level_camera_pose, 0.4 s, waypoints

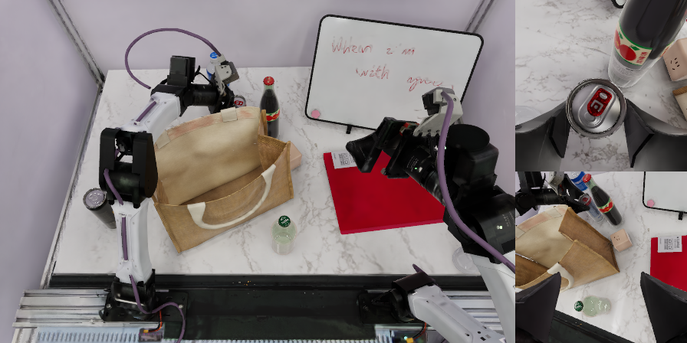R 188 598 383, -40 33 86, 86 45 23, 85. L -88 851 686, 85 43 29, 33 -1 -94, 53. Camera 970, -3 87 48, 100 4 0
R547649346460533586586545523085 L478713422585543529533499406053

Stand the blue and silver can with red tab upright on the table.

L478712422585544530534498406012
